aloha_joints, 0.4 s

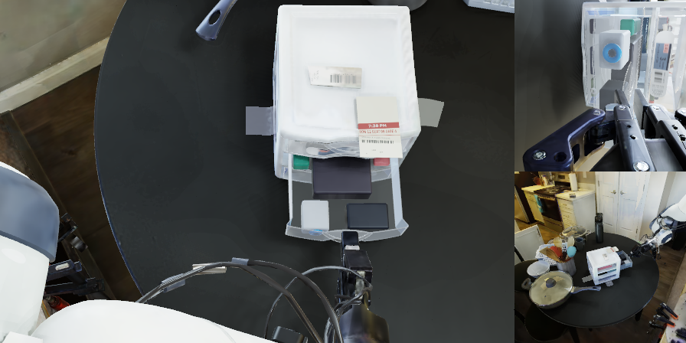R joints -40 38 -1 -113 72 102 -60, 543 -165 101, 47 81 -34, 18 29 94, 13. Camera 344 -279 916, 16 30 -94, 88 -48 0
[-0.701, 0.662, -0.013, -1.972, 1.252, 1.777, -1.051, 0.15]

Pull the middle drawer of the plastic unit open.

[-0.732, 0.694, -0.039, -1.918, 1.194, 1.725, -1.050, 0.01]
